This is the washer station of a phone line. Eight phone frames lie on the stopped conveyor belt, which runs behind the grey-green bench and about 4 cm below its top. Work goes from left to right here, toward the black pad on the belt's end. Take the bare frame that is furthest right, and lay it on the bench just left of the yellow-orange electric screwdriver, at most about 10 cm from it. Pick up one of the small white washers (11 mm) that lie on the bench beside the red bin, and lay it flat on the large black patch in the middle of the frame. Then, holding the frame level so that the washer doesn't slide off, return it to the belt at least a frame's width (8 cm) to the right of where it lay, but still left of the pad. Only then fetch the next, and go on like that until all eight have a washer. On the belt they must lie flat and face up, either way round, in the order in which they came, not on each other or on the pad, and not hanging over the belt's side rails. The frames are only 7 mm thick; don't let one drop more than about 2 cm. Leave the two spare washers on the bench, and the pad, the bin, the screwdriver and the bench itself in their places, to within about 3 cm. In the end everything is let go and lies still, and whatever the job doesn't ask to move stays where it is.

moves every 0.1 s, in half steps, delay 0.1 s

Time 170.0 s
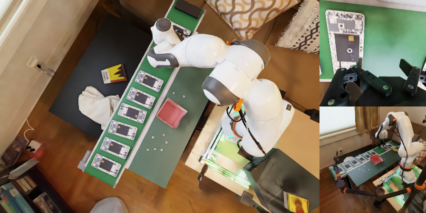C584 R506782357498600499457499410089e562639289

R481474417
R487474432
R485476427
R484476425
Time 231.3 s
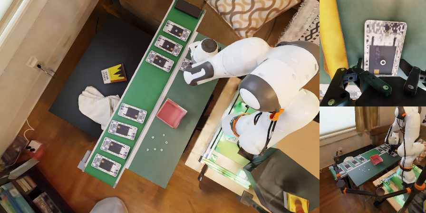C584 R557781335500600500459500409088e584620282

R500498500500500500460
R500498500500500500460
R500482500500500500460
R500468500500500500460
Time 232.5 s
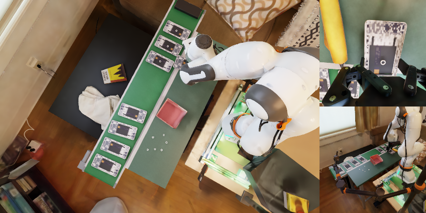C584 R545772336497600501460500408080e585617276

R412502495499506493490
R411508497497506492490
R413510498497504492490
R409512496499504493490
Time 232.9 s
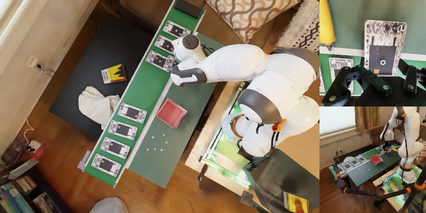C584 R531771335497600501459499409080e580619275

R408514494499504493490
R410514490499504493490
R409518487499504493490
R408520485499506493490
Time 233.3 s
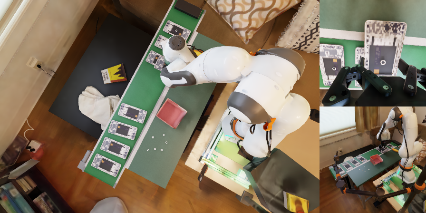C584 R519772334497600500458499409080e574622276

R413520484499506493490
R415528479499506493490
R417532475499506493490
R421536471501504492490
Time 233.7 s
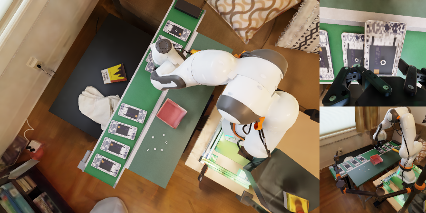C584 R504775331497600500457498410080e566628276

R440546473501504492490
R458552476501504492490
R474554484501504492490
R484548493502504495490
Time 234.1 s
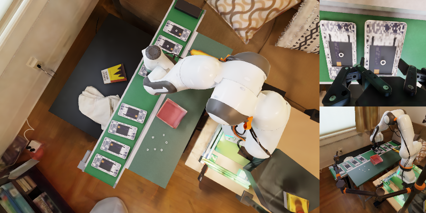C584 R495781327498600499456498410080e560633276

R486538496502504496490
R486528498
R487522499
R491518500
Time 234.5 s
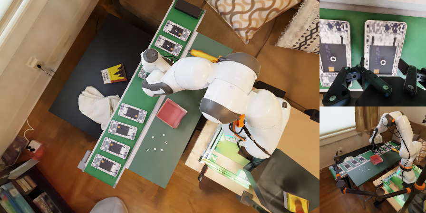C584 R493788325499600498455498410080e556637277

R493514501
R495512502
R495512502
R498510499
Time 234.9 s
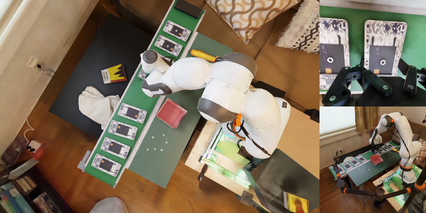C584 R493790325500600499456499410080e555639278

R502508496
R502506496
R502506496
R502506496
R502506496
R502506496
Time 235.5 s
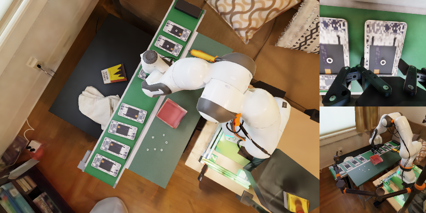C584 R493791325500600499455499410080e555640278

R502506496
R504506495
R504506495
R504506495
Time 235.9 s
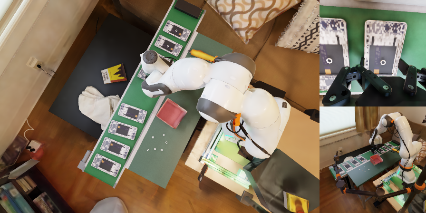C584 R493791325499600499454499411080e555640278

R504506495
R503504497502498496514
R500502500502498496509
R500494500502498496510
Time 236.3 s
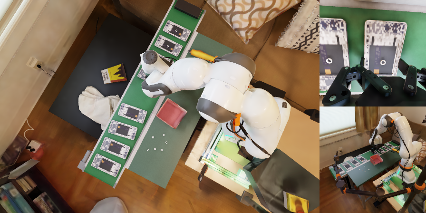C584 R493791325499600499454499411082e554640278

R500486500
R498470504
R498462505
R500444504
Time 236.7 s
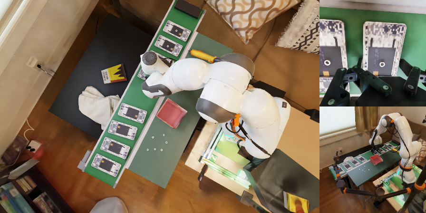C584 R493792324500600499454499411089e554640278

R504430502
R494428475
R485432445499496497500
R480440423500494496500
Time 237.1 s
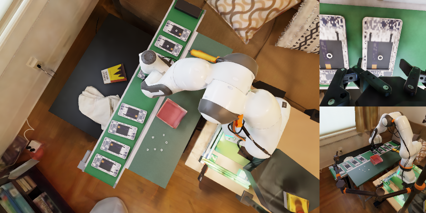C584 R490787324498600500454499411089e555638276

R475452410500492496500
R474460407500492496500
R475464410500492496500
R476468412500492496500
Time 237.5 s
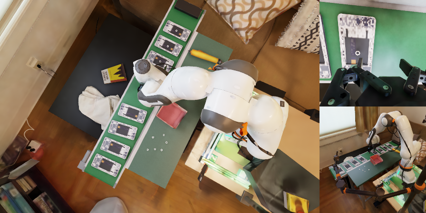C584 R483783311498600500457499410089e555635270

R475470414500494496500
R475470416500494496500
R473472415500494496500
R468472415500492496500
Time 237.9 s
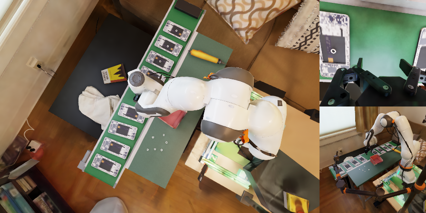C584 R477783298498600500459499409089e553635264

R466474416500492496500
R460476418500492496500
R459482420500492496500
R460486425500494496500
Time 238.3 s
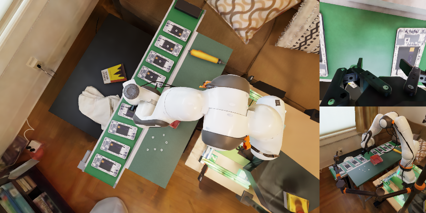C584 R472782284498600500463499407089e552635259

R469490448501496494500
R473502459501496494500
R477510470502496495500
R477514474502496496500
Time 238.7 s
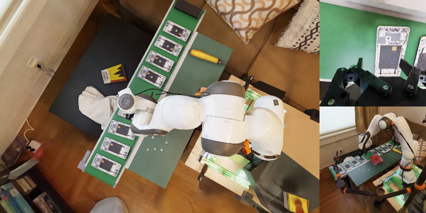C584 R467783274498600499465499407089e550636255

R479514477502496496500
R479510479
R481506485
R481500489
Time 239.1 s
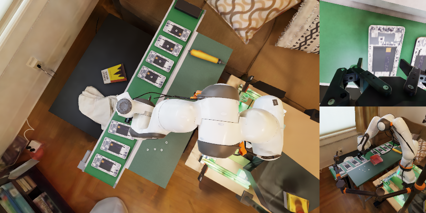C584 R465786269499600499466499406089e548639253

R485502495
R488504501
R491502505
R490502507
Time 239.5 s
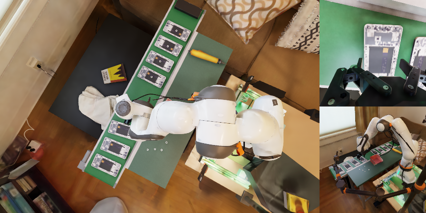C584 R465788268500600499466499406089e546641252

R489502506
R489496506
R489494506
R489490506
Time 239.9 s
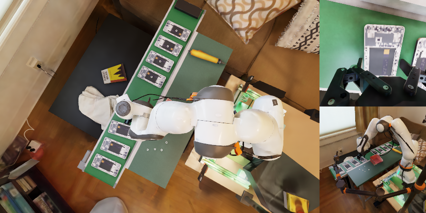C584 R465790268500600499466499406089e546642252

R489488506
R489488506
R490488507
R493490506
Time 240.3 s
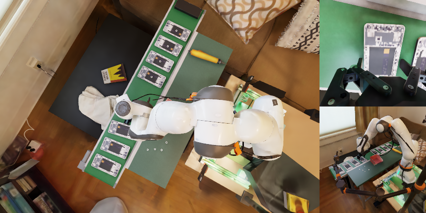C584 R464790268500600499466499406089e545642252

R498492505
R500494504
R503496503
R505496502
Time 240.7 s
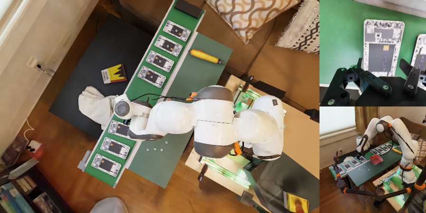C584 R463789268499600500466499406089e545642252

R506498501
R504498500
R503498499
R503496499
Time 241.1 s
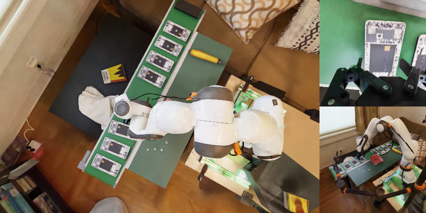C584 R463789268500600500466500406089e545642252

hold
hold
hold
hold
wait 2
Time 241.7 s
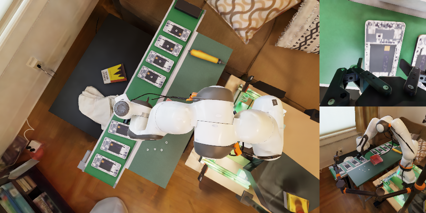C584 R463789268500600500466500406089e545642252

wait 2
R503504499
R502508496
R502512496
R501516498
R503516499
R503516499
R501516498
R501514498
R500514500
R498514499
R496510498
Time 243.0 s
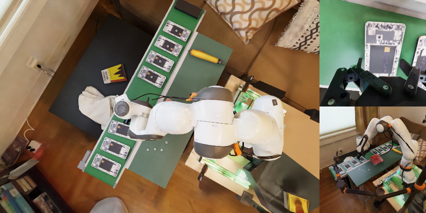C584 R464790268501600500466500406089e545643252

R494506499
R492502499
R492500499
R492498499
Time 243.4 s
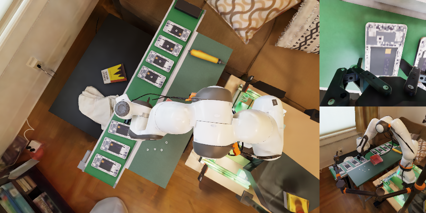C584 R464791268501600500466501406089e545643252

R495500498
R496500498
hold
hold
R498500499498500499460
